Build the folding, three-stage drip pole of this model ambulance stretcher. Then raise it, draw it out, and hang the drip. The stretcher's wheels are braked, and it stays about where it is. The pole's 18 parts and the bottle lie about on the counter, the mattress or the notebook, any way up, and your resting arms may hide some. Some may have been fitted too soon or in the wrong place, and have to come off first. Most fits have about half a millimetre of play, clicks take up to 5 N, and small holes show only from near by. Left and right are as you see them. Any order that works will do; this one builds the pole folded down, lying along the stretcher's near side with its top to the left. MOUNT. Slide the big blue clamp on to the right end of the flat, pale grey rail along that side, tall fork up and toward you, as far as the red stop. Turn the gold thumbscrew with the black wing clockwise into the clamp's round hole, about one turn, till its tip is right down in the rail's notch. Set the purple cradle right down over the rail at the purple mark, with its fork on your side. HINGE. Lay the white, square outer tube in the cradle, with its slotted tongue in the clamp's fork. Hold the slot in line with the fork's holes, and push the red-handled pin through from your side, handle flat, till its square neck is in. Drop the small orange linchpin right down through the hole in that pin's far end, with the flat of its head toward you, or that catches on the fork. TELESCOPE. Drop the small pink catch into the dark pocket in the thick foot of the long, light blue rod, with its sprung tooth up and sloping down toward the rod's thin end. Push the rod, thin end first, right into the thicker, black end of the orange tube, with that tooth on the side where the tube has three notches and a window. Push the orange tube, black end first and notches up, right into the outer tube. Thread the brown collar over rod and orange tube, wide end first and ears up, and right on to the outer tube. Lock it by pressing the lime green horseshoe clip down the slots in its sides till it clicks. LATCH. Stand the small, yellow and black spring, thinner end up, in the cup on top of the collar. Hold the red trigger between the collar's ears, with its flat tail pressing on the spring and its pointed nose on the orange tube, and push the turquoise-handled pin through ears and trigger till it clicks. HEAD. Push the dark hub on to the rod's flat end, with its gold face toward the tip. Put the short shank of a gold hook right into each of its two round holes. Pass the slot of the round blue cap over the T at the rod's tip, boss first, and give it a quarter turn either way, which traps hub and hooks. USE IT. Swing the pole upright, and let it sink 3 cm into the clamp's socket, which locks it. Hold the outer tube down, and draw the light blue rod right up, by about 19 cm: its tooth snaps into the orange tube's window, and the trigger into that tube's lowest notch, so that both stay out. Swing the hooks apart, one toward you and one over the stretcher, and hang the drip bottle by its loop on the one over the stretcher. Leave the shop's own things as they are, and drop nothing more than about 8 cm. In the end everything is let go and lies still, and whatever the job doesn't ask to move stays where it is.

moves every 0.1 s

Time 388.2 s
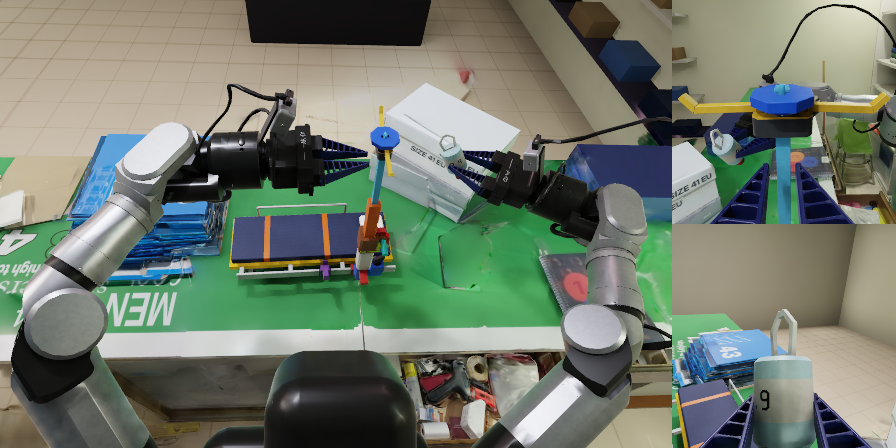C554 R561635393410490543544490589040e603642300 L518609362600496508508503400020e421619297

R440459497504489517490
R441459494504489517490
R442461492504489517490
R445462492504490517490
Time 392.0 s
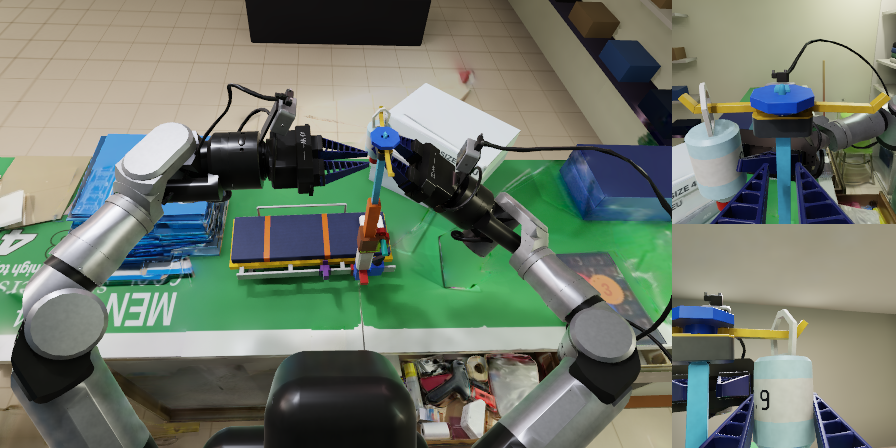C554 R522610376420443519523500597040e604643300 L518609362600496508508503400020e421619297

R499506500
R500506499
R499504499
R499502500
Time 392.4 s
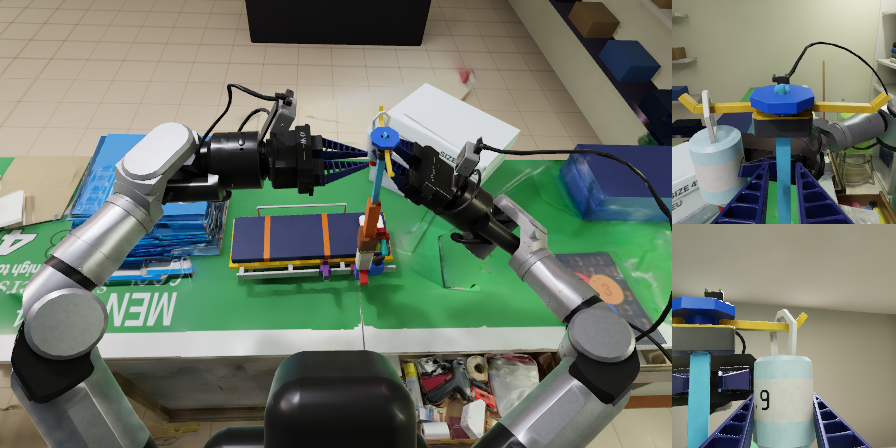C554 R522612376420443518523500597040e604644300 L518609362600496508508503400020e421619297

hold
R499502500
R499502500
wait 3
R500500500500500500524
R500500500500500500524
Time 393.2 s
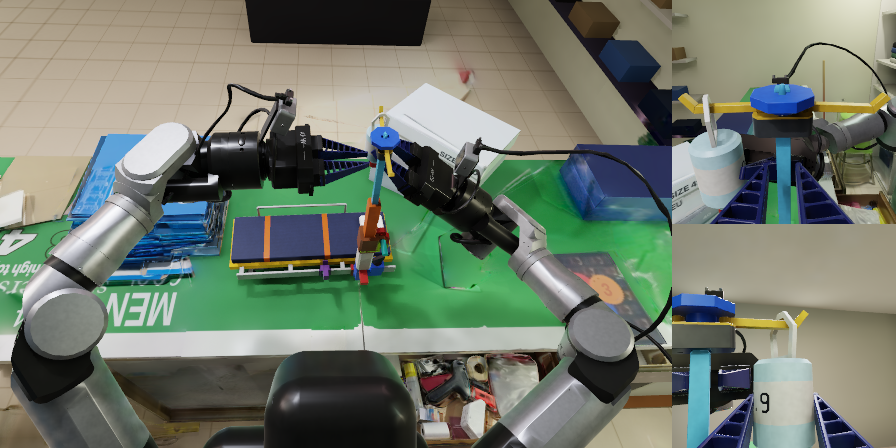C554 R521612376420443518522500597041e604644300 L518609362600496508508503400020e421619297

R500500500500500500521
hold
hold
hold
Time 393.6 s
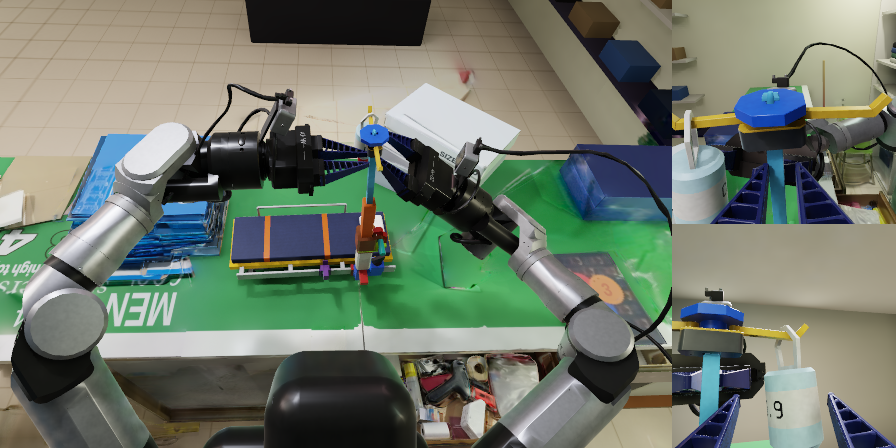C554 R522612376420443518522500597062e604644300 L518609362600496508508503400020e421619297

hold
hold
hold
hold
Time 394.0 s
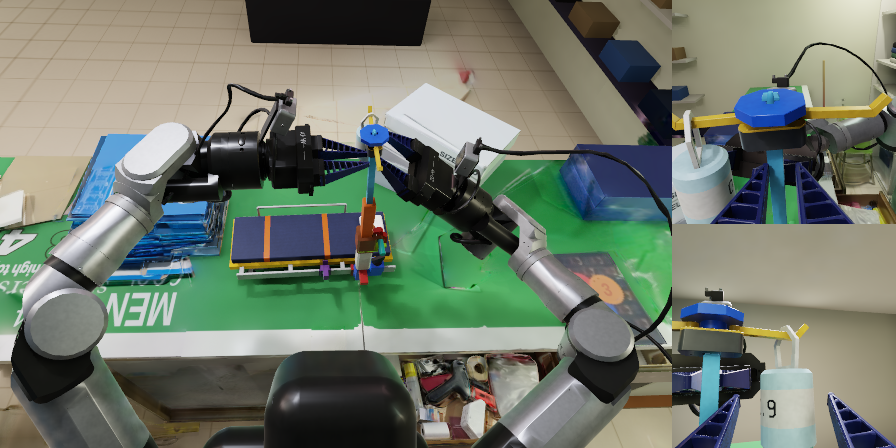C554 R522612376420443518522500597062e604644300 L518609362600496508508503400021e421619297

hold
hold
hold
hold
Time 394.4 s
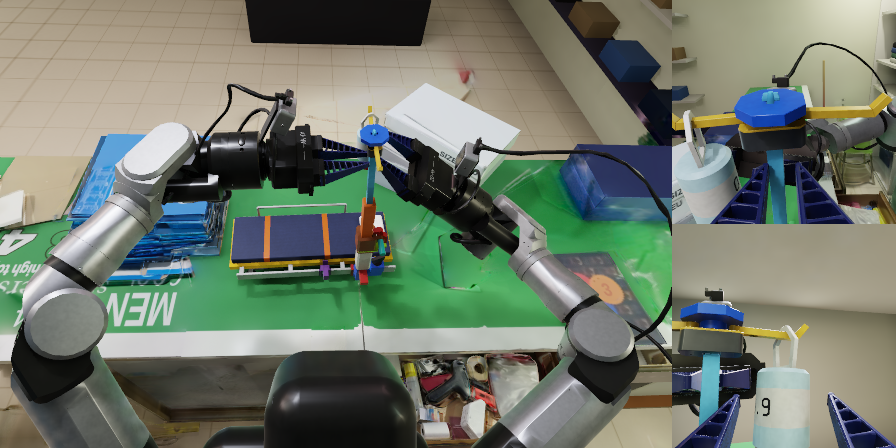C554 R522612376420443518522500597062e604644300 L518609362600496508508503400021e421619297

hold
hold
hold
hold
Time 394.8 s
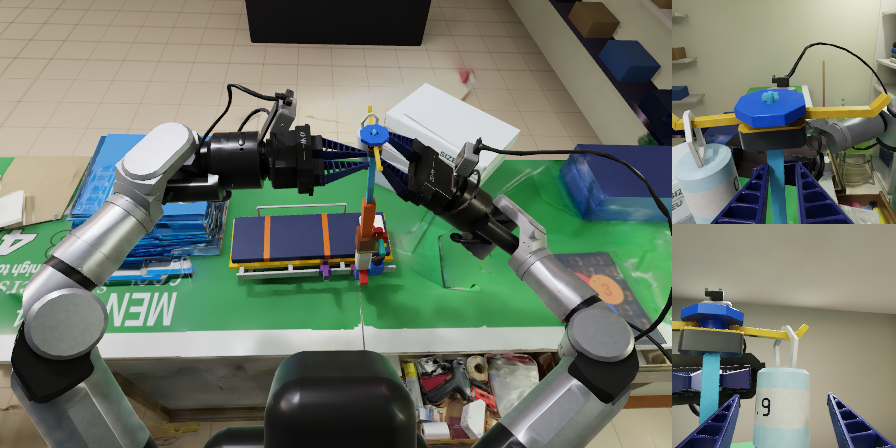C554 R522612376420443518522500597062e604644300 L518609362600496508508503400021e421619297

hold
hold
hold
hold
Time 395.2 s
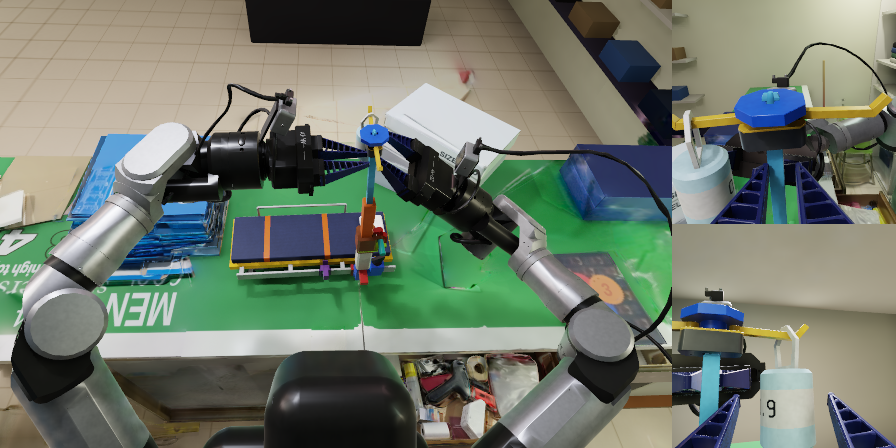C554 R522612376420443518522500597062e604644300 L518609362600496508508503400021e421619297

hold
hold
hold
hold
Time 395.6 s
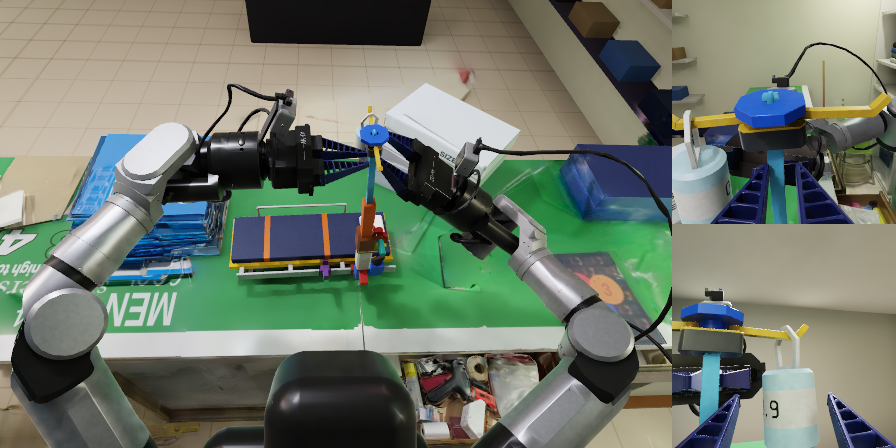C554 R522612376420443518522500597062e604644300 L518609362600496508508503400021e421619297

hold
hold
hold
hold
hold
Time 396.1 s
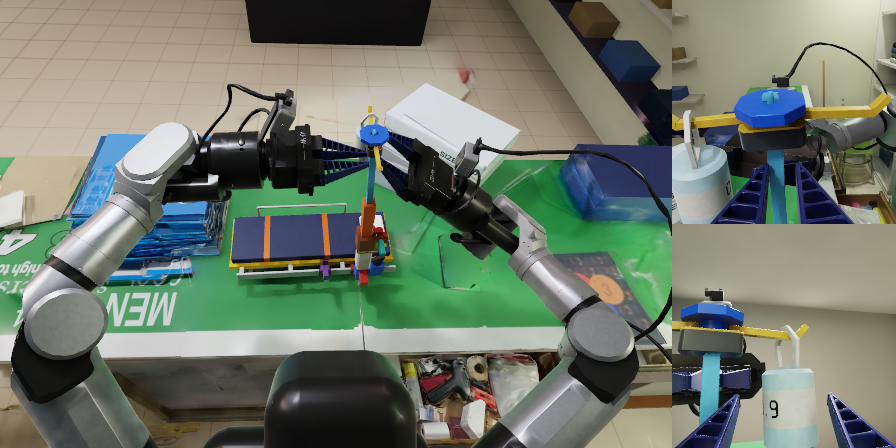C554 R522612376420443518522500597062e604644300 L518609362600496508508503400021e421619297

hold
hold
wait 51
R504503499 L494500500
R509507498 L489501499
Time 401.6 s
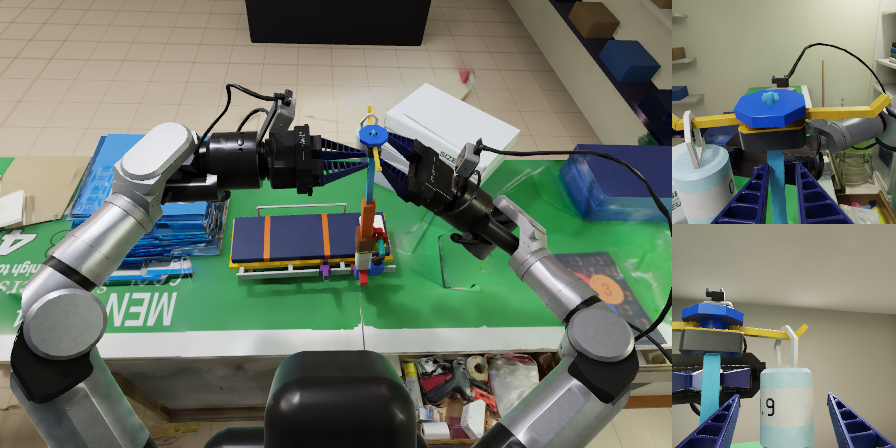C554 R522613375420442518522500598063e604644300 L517609362600496508508504400021e421619297

R513509498 L485501499
R513509497 L486502499
R512509497 L486501500
R512510497 L486502500
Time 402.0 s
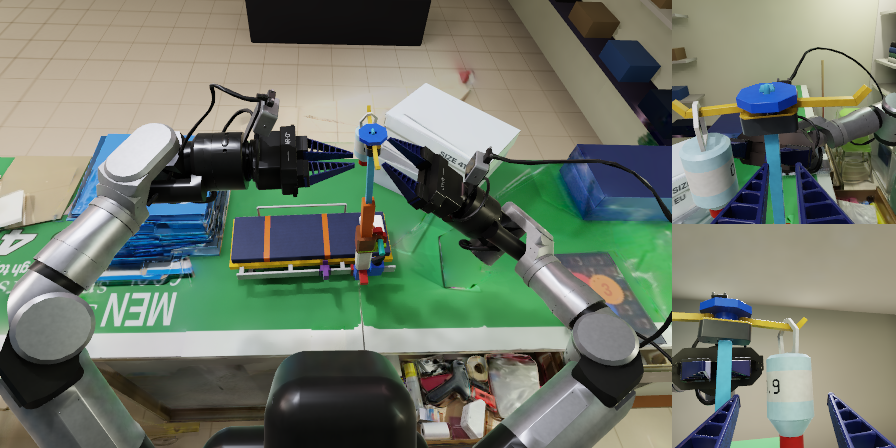C554 R527616374420442518522500597063e606645298 L512609361600496508508504400021e418619295

R509508498 L489502500
R509508499500500500509 L488502500499499500527
R510509498500500500509 L487503499499500501527
R512510499500501500505 L486503499500500500516
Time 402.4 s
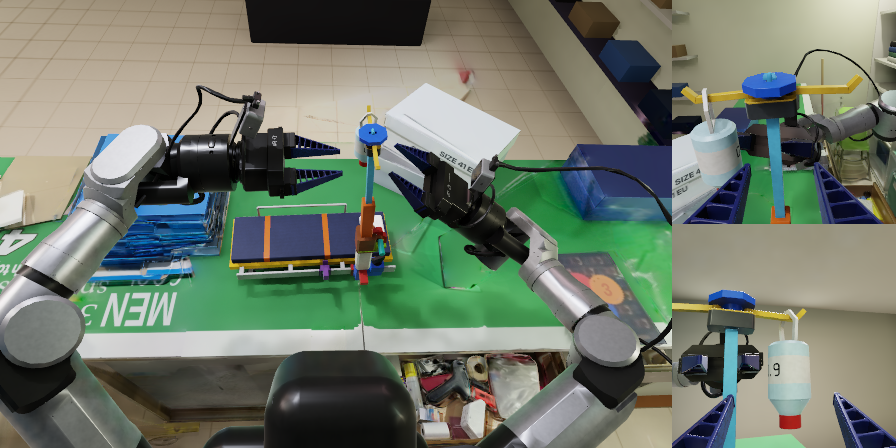C554 R531619373420442518522500598071e607646297 L507610361600496508508503400046e415620294

R512509498 L487502500
R510509498 L487503500
R509508499 L489503499
R507507499 L491503500
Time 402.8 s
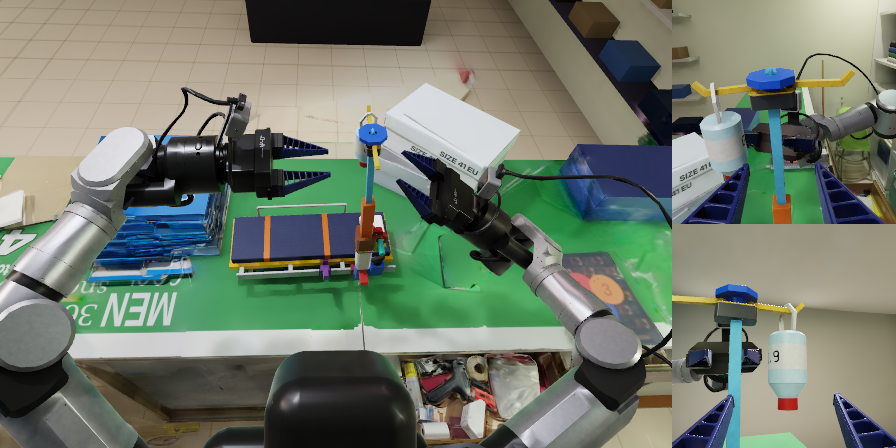C554 R534622372421442518522500598071e608647296 L502611361600496508508503400047e412621293

R507506499500500499510 L492503500500500501532
R507506499500500499510 L492503500500500501532
R508505500500500500505 L491501501500500500520
R507505499 L492501501
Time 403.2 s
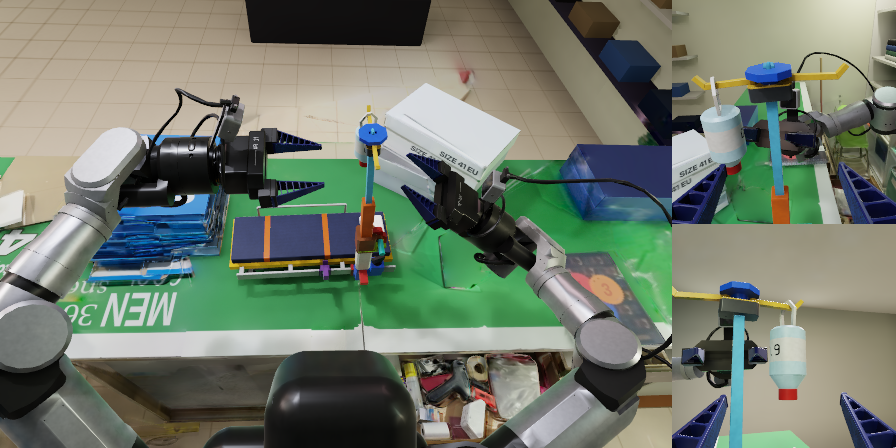C554 R537624372420442518522500598080e609648296 L500611360600497508508503400079e411621293

R505505499 L492502501
R504505499e504506497 L493502501
R505504499e504507496 L494502501
R506502500 L494502500
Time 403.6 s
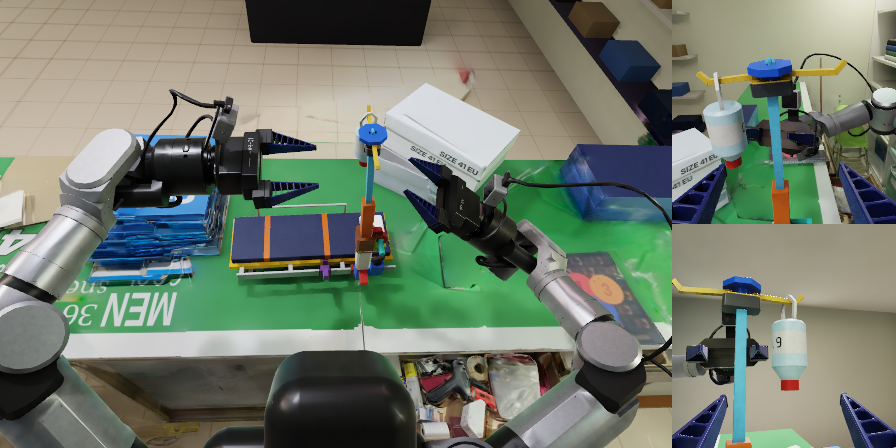C554 R538626371420442518522500598080e610650295 L498612360600496508508503400079e410621292

R505502500 L494501500
R504502499 L494501501
R504502499 L495502500
R505503499 L494502501
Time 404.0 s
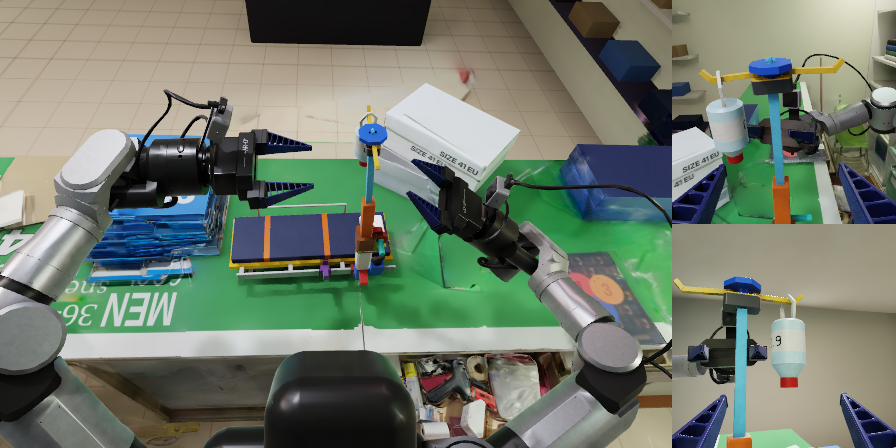C554 R539627371420442518522500598080e610650295 L496612360600496508508503400079e410622292

R505504500 L494502501
R505504500 L494502500
R504504499 L494502501
R504503499 L495501501
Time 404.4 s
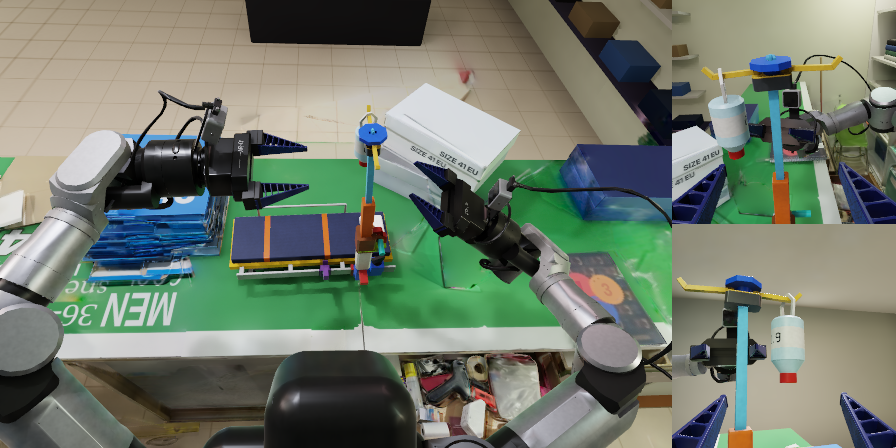C554 R541628371420442518522500598080e610651295 L494612360600496508508503400079e409622292

R503502500e503505497 L496501501
R502501500e503505497 L497501501
R502499500 L498501501
hold
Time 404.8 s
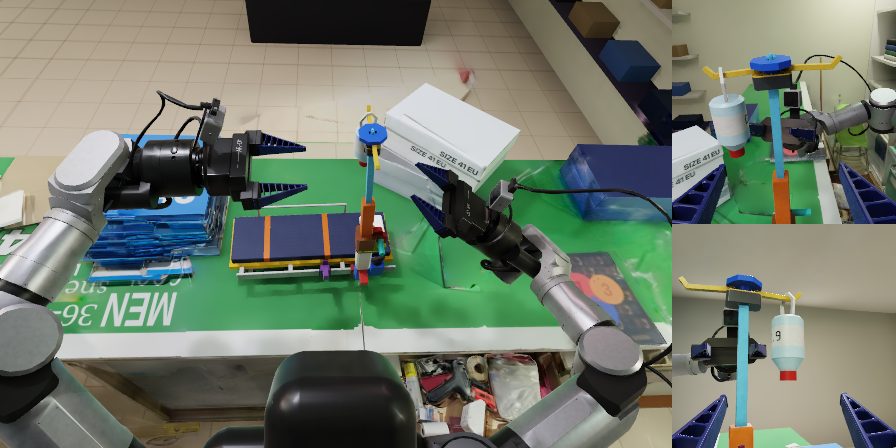C554 R541629371420442518522500598080e611652294 L494613360600496508508503400079e409622292

hold
hold
hold
hold
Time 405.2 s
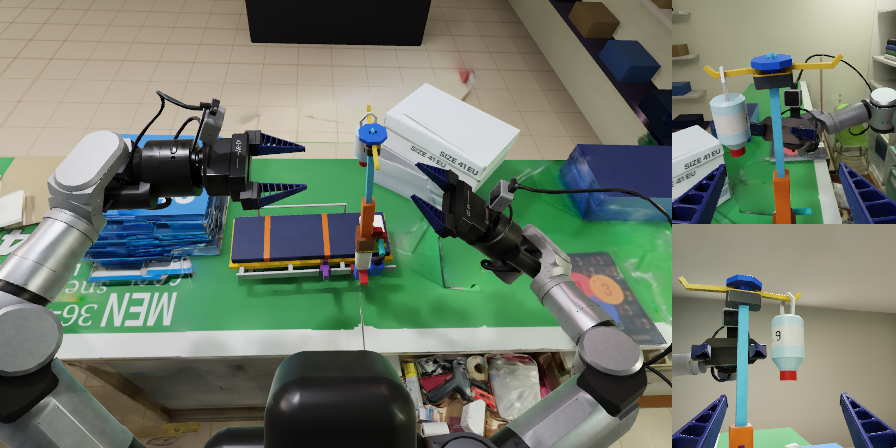C554 R541629371420442518522500598080e611652294 L493613360600496508508503400079e409622292

hold
hold
hold
hold
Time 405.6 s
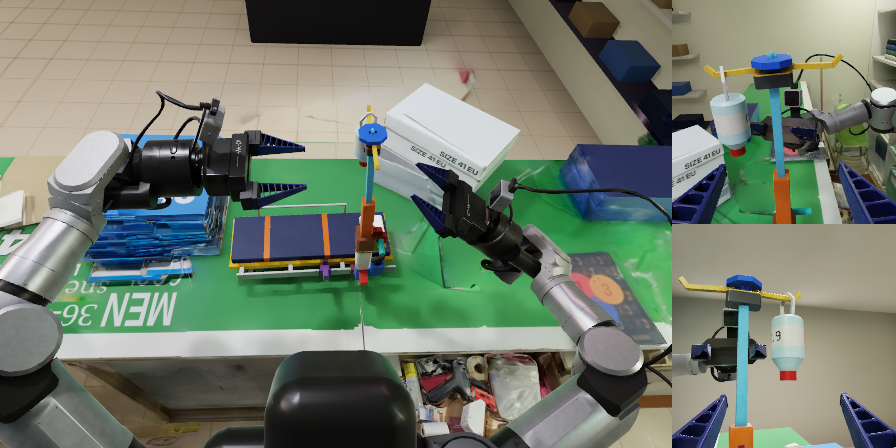C554 R541629371420442518522500598080e611652294 L493613360600496508508503400079e409622292

hold
hold
hold
hold
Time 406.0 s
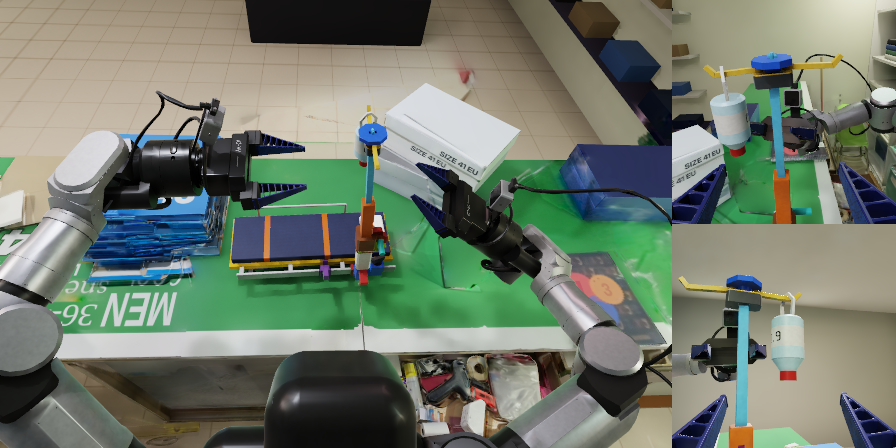C554 R541629371420442518522500598080e611652294 L493613360600496508508503400079e409622292

done
